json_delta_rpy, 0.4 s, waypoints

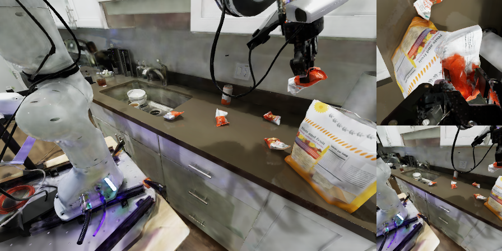R 540 -398 355, 45 -28 -85, 90 13 43, 38. Camera -8 -485 481, 56 60 -57, 73 -68 0

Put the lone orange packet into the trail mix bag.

{"arm": {"position": {"x": 16.2, "y": -122.1, "z": 7.9}, "rotation": {"roll": -16.3, "pitch": 18.9, "yaw": 26.6}, "grip": 0.00}}
